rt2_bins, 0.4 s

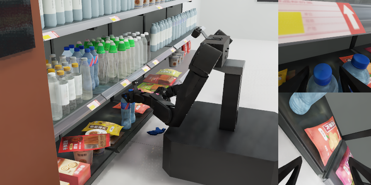R 420 -319 139, 88 8 -47, 45 -47 76, 87. L 547 -81 237, 93 -35 -11, -36 -93 0, 55. Camera -232 1668 950, 34 -87 -34, -93 -37 0

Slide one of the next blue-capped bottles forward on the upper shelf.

0 128 128 128 128 128 128 30 83 154 146 128 128 129 111
